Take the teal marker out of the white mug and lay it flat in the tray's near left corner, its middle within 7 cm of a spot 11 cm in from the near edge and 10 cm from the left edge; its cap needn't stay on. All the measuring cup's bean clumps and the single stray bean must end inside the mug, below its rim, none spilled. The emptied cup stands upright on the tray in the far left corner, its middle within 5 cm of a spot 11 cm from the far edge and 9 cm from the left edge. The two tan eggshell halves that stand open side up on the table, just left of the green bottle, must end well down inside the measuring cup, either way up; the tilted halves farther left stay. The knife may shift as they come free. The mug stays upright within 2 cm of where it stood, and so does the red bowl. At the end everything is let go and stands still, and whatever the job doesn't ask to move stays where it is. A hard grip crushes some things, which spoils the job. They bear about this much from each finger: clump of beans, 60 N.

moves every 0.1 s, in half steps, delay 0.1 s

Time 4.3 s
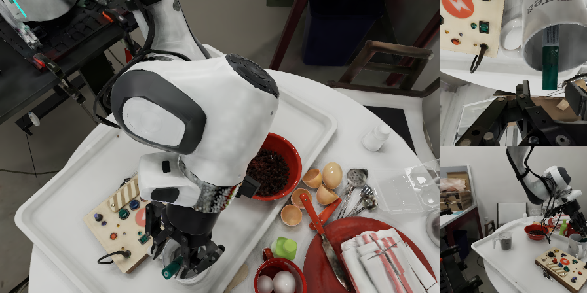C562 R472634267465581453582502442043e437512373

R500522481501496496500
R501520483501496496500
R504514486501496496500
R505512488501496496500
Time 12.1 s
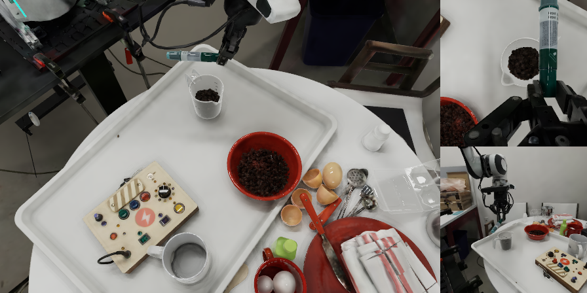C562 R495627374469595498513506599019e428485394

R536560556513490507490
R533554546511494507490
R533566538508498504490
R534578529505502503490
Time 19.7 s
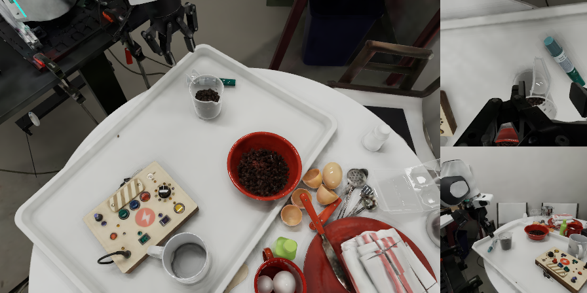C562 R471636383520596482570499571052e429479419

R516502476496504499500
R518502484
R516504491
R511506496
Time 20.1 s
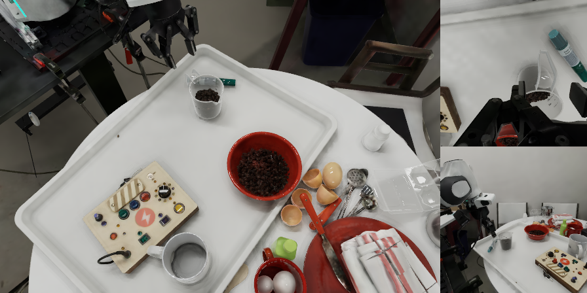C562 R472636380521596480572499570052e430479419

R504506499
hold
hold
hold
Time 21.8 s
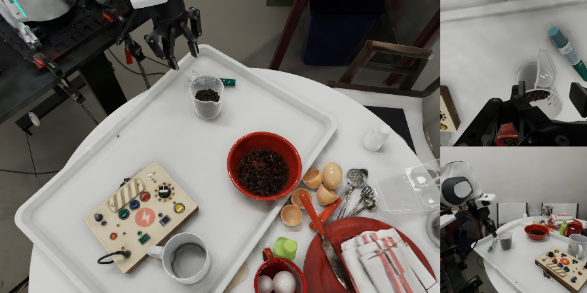C562 R473637380520596479572500570052e431480420

hold
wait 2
R504520499500508500500
R510534499500514500500
R511538501500514500500
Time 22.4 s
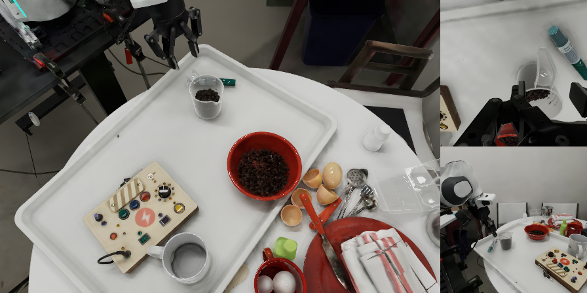C562 R473637379520596479573500568052e431480420

R516548499500510500500
R518550497498508501500
R519550492497506499500
R519544492
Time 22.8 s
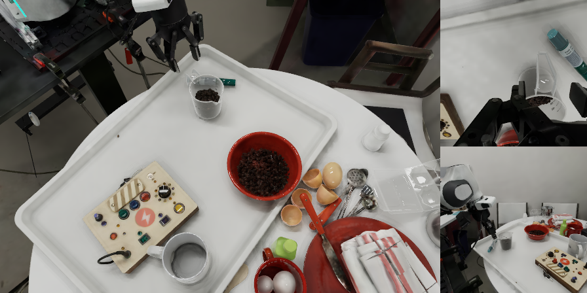C562 R474640380518596478576501565052e434483420

R517540493
R517538493
R517536493
R517538495
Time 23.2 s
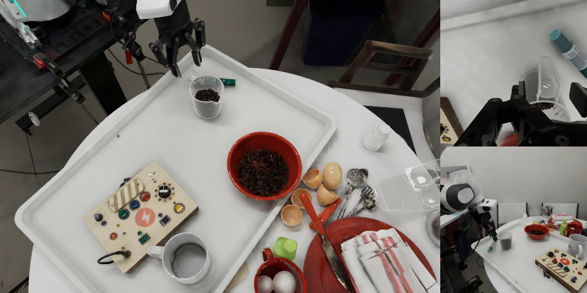C562 R474644379516596478577502564052e438486420

R517536495
R516532497
R515526500
R515522500
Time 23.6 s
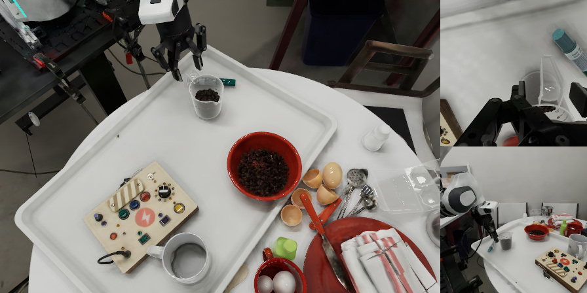C562 R475646378516596477577502564052e440488420

R513518502
R513518502
R511518503
R509518501
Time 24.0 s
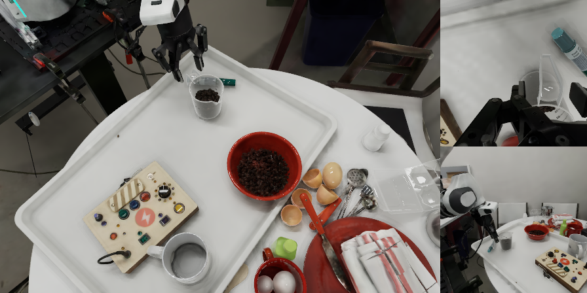C562 R476646378517596477577501564052e441489420

R506514500
R504508501
hold
hold
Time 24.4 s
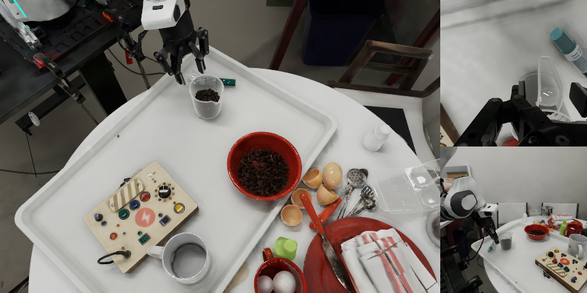C562 R476649378518596477577501563052e444492419

R501496502
R498494501
R498494501
R498494501
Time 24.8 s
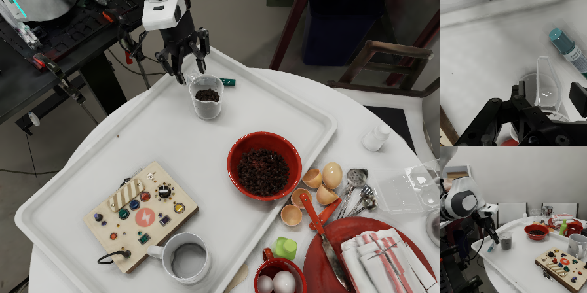C562 R477649378518596477577500564052e444492419

R498494501
R498494501
R498494501
R498494501
R498496501
R496496499
R494498500
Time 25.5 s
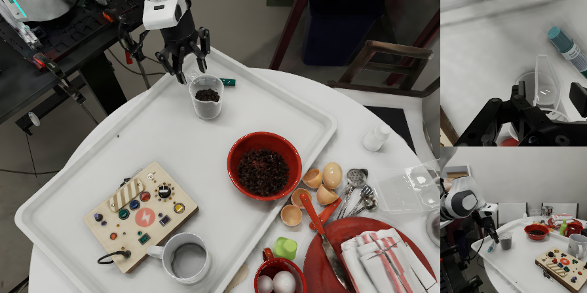C562 R477649378519595477577500564052e444492419

R494500500
R494500500
hold
hold
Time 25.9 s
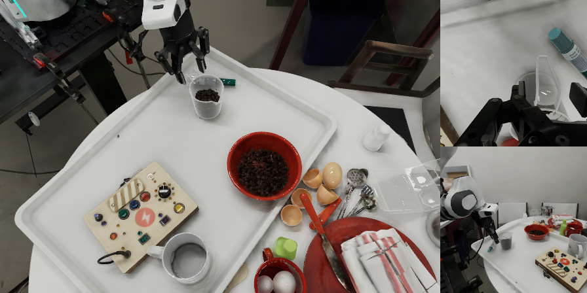C562 R477648378519596477577500564052e443491419

hold
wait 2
R500500500500500500460
R500500500500500500460
R500500500500500500460
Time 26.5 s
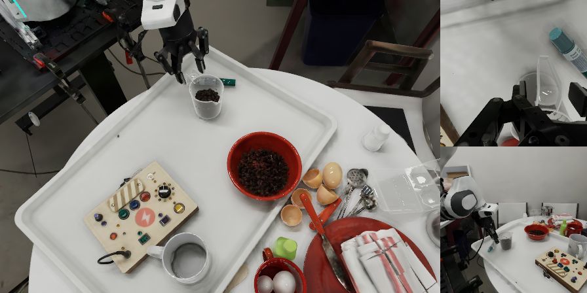C562 R476648378519596477577500564046e443491419

R500500500500500500460
R500500500500500500468
R500500500500500500473
R500500500500500500473
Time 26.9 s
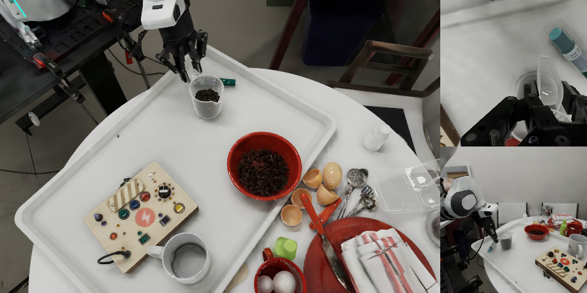C562 R476648378519596477577500564027e443491419

R500500500500500500473
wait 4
R500474500
R500448500
R507428481501510502490
R512414465501520502490
R518414444500532500490
R524418428502542499490
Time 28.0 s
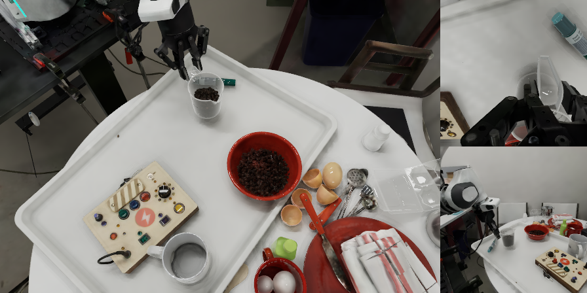C562 R477640374517596476581501559027e436484420

R527432425502548499490
R533444423501552497490
R538456427499554498490
R539464431499556498490
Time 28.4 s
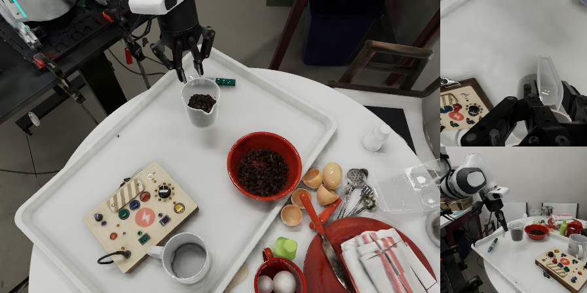C562 R478630362510596473593501538027e428478421

R540468433497556499490
R541472431496556499490
R542476426496556499490
R543478424494556502490
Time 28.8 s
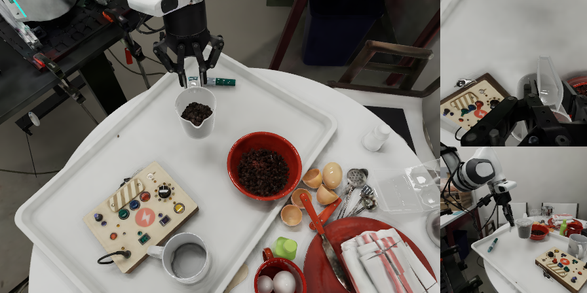C562 R480624352503596474599500511027e428478423

R543480424496554501490
R544482426498554501490
R545484430502554499490
R545486430504554499490
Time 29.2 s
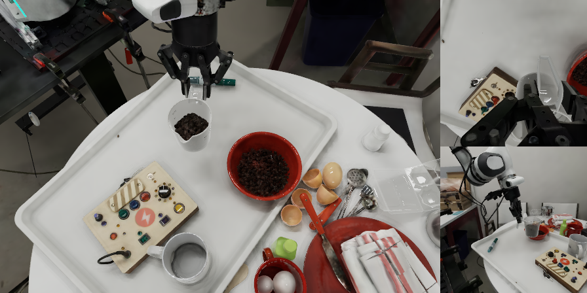C562 R482621343495597475599500483027e431480423

R547486427507554496490
R547488427509554495490
R547490429510552493490
R549494435512552492490
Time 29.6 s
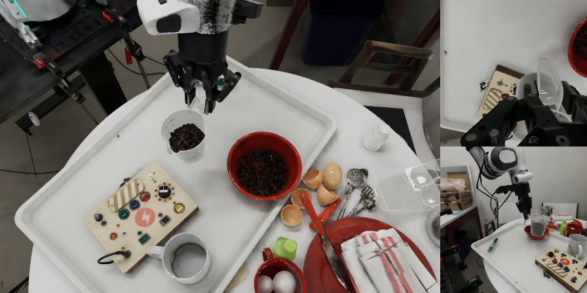C562 R484617333491598483590501457027e435483420

R552498438514550490490
R555502441515550487490
R557504441514550485490
R558506442514550485490
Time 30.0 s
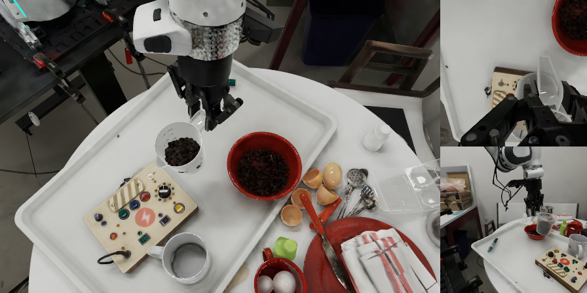C562 R486614324493599492576500435027e437486414

R559508442514548483490
R559510442515548481490
R561512439514548479490
R560514437514548479490
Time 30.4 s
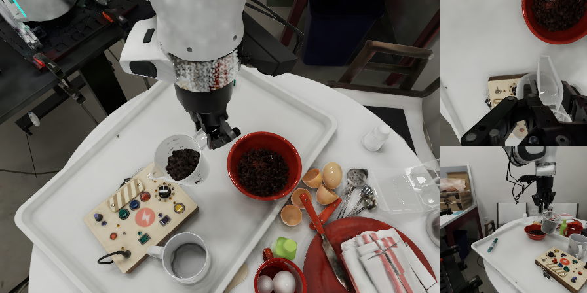C562 R489612314501600500558500418027e438489406

R562514435514546477490
R563516434513546475490
R565520432513546473490
R565522427512544471490
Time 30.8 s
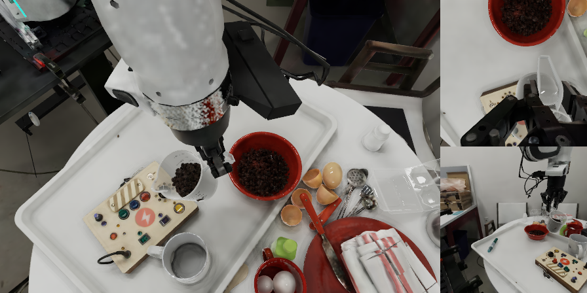C562 R492610304513599504536499407027e439492398

R568526421510544470490
R568530416509544468490
R569538412507536469490
R568544416506528471490
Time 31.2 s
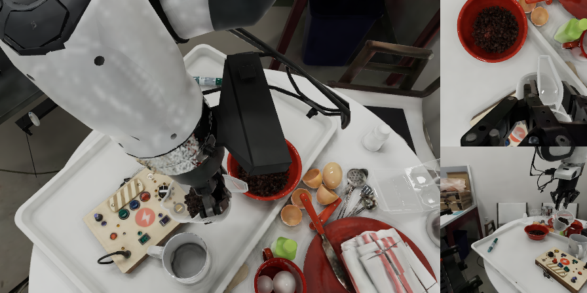C562 R496610292529596504515499401027e438497390

R564548424503522476490
R560548437502516480490
R558550451502510485490
R555548462500504487490
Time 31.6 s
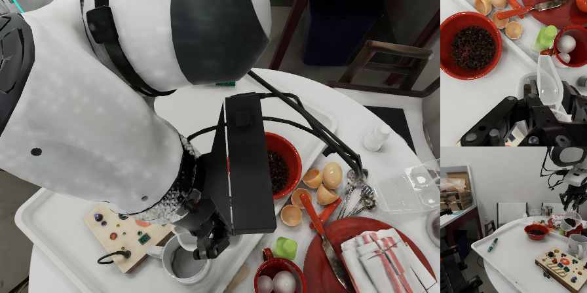C562 R499612281540592502504500400027e438502382

R553548469501502489490
R549546475501500489490
R546544480501500491490
R545542482501500491490
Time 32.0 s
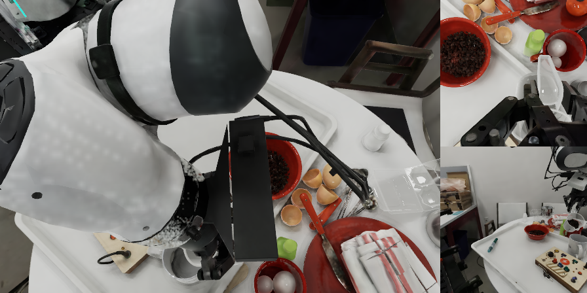C562 R501615276542591501502499400027e438507379

R543540485501500491490
R544540486503498491490
R541538491503498491490
R539536496503498491490
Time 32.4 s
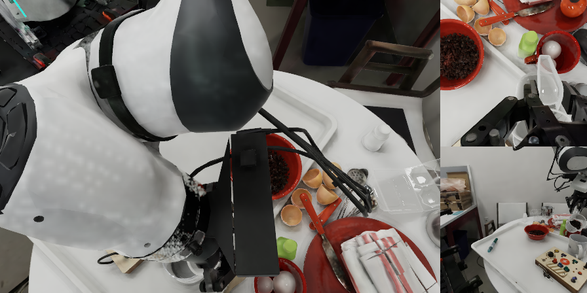C562 R502616273544590500502499400027e438510376

R538534501504498492490
R537532505504498492490
R538532507502498493490
R536532510502498493490
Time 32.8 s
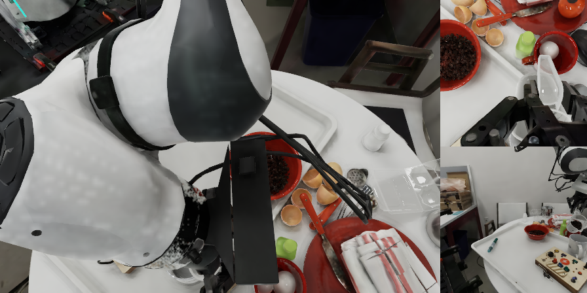C562 R502617272545589500502499400027e438511375

R529530506
R519522500
R509510495
R502500493
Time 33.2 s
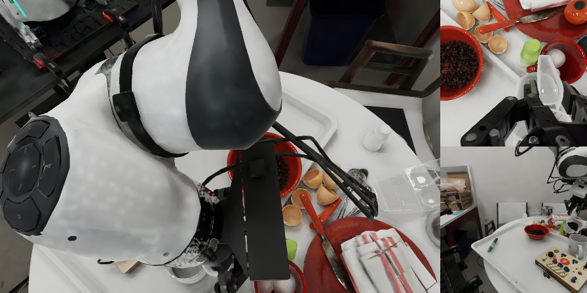C562 R507621274547588502503501400027e439514374

R499494496
R497492499
R499494503
R499496504
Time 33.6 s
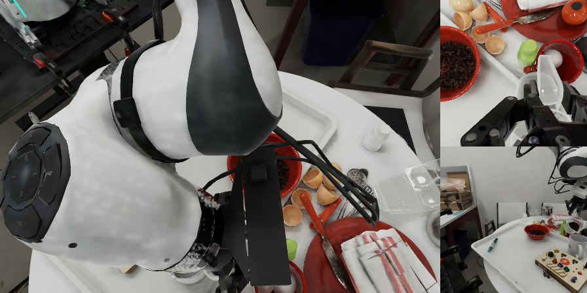C562 R507621272547588501503500400027e439515374

R500496506
R499496504
R497496505
R497496505
R497496505
R497498505
R495500506
R495502506
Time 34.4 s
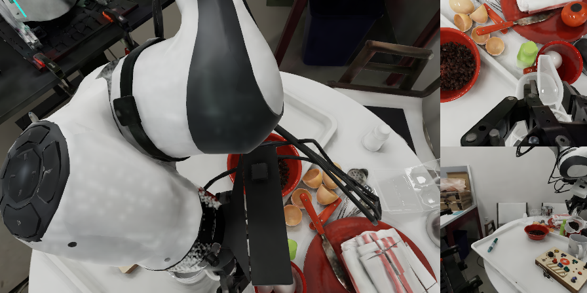C562 R507621273547588501503500400027e439515374

R495502504
R497502503
hold
hold
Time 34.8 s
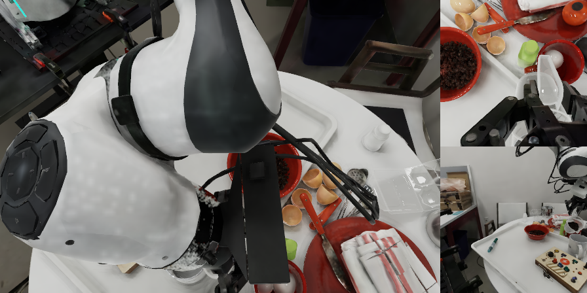C562 R507621273547588501503500400027e439514374

hold
hold
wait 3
R484490496502500487490
R472482496502500474490
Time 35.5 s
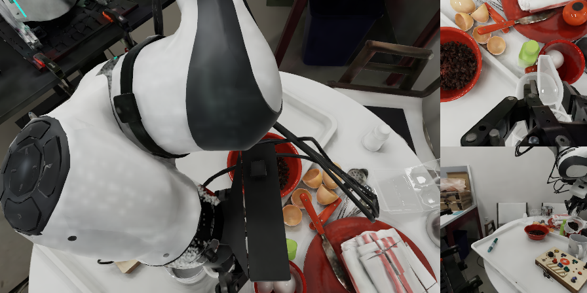C562 R507621273547588501503500400027e438514374

R463478495503500461490
R456476495502500453490
R458476498504500451490
R463476503504500451490
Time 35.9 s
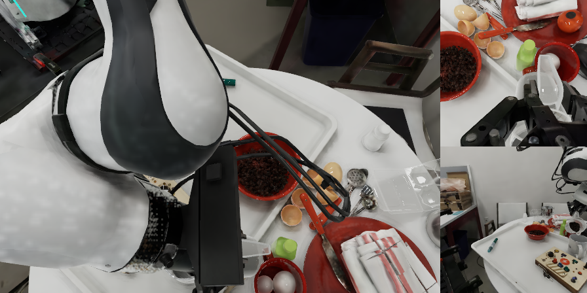C562 R502620272561579501503499400027e434510371

R467476508506500450490
R469476508505498448490
R468480506503498449490
R465482500503500449490
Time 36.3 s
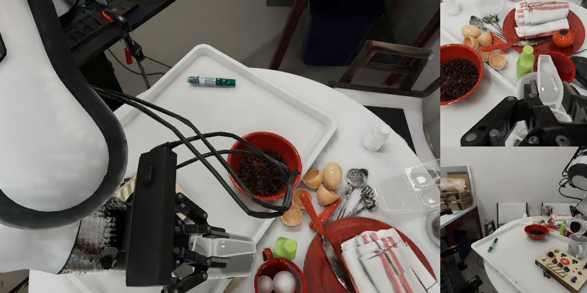C562 R496618273577563502503499400027e425508366

R468484497502500453490
R470486497504500459490
R477488494504500465490
R483492493503500470490
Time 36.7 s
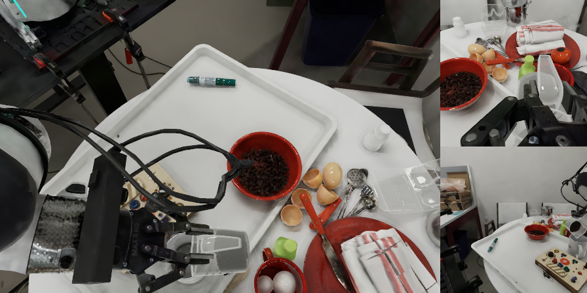C562 R491616274589546502503500400027e418508361

R486498490502500472490
R488502489502500474490
R486504488502500474490
R483504486502502474490
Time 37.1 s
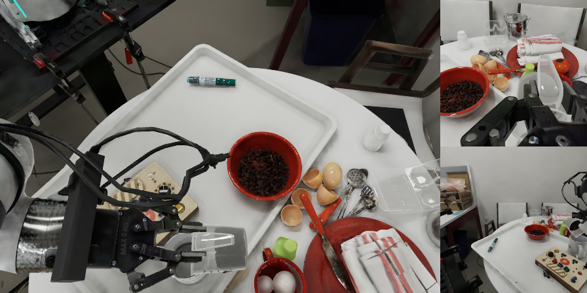C562 R489615274593536503503499400027e415509359

R483504484502502474490
R480504483502502474490
R480506483502500474490
R480506483502500474490
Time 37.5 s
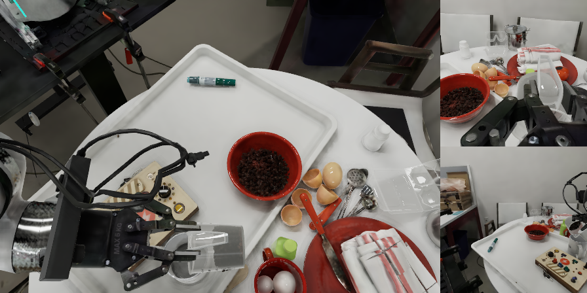C562 R487615275596526503503499400027e412512356

R481506481503500476490
R483506478503502476490
R482508476502500474490
R482508476502500474490
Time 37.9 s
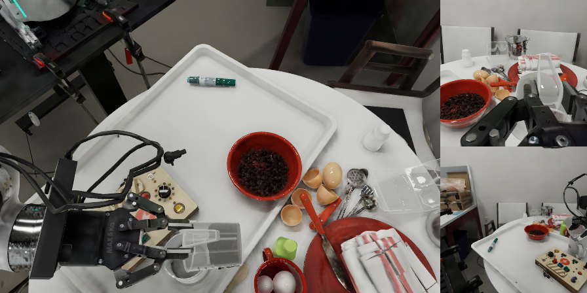C562 R484615275598517503503500400027e409514354

R482510474502500474490
R482512474502500474490
R480512475502500474490
R478514475502500474490
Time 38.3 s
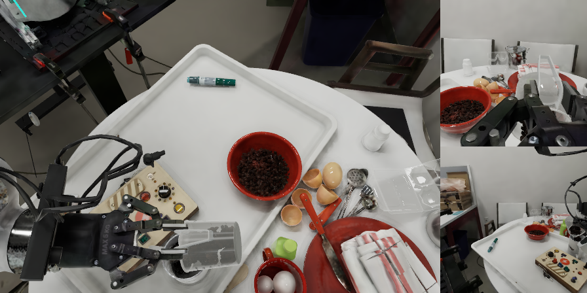C562 R482616275600508503503500400027e406519351

R478516475502500472490
R476516476502500472490
R476518478502500474490
R476518478502500474490
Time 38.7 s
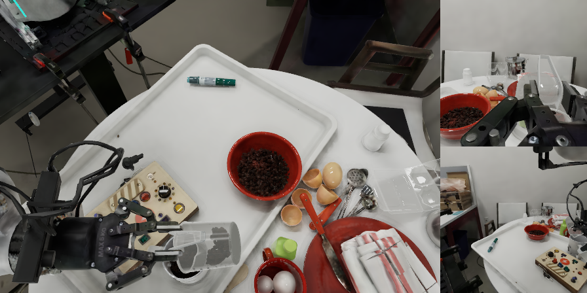C562 R480616275600498503503500400027e403524348

R477518480501500475490
R479516479501500477490
R483516480501500483490
R486514481500500487490
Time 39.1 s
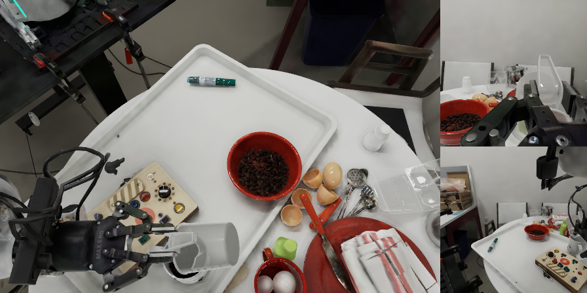C562 R478617274599489502502500400027e401530346

R488510483501498491490
R491508484501498491490
R489508485502498493490
R490510486503500495490
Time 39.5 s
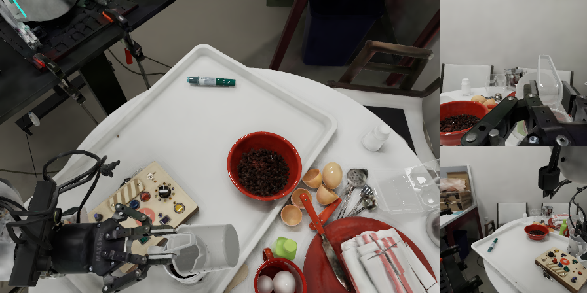C562 R478618274599486503503499400027e400532346

R492508488
R495502491
R500498494
R503494497
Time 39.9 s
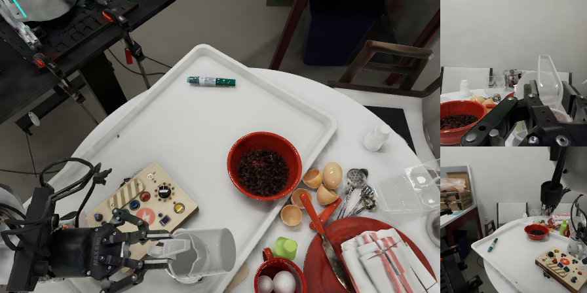C562 R476619272599484502502500400027e399536345

R504494501
R503498503
R502500506
R502500506
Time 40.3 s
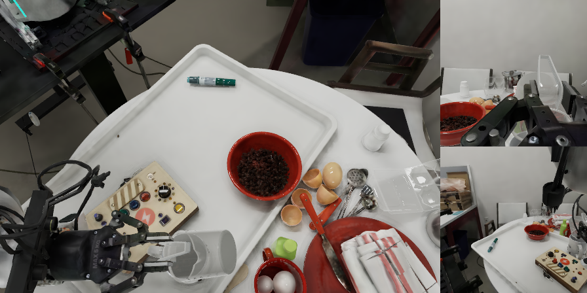C562 R477619271599484502503500400027e399536345

R502500506
R502500506
R499500504
hold
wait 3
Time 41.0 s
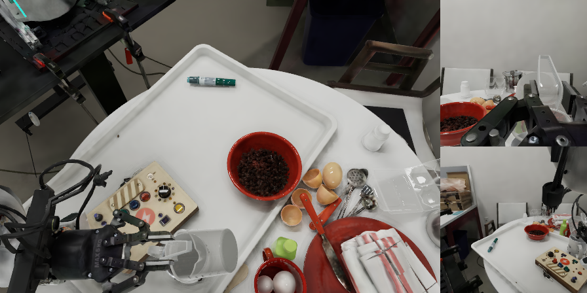C562 R477619272599484503503501400027e399536345

hold
hold
hold
hold
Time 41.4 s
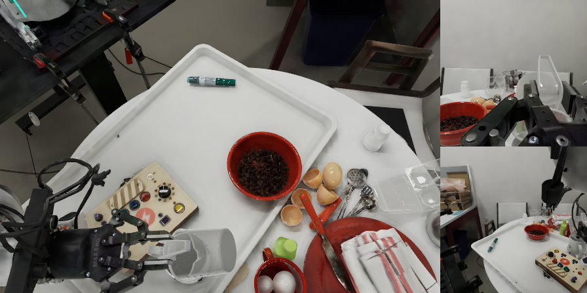C562 R476618272599484502503501400027e399536345

hold
R502504499
R502504499
R501504497
hold
R520472511492496507490
R539440524485492513490
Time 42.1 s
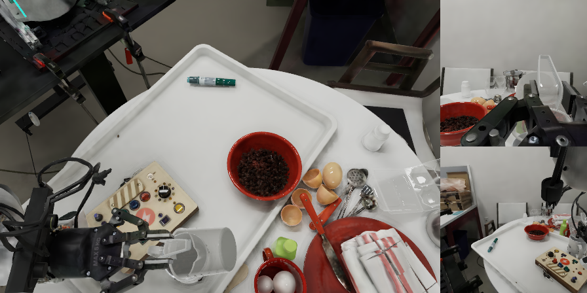C562 R477618272599484503503501400027e400534345

R553428544479488519490
R561428563476484524490
R557438575475484527490
R549454583473482529490
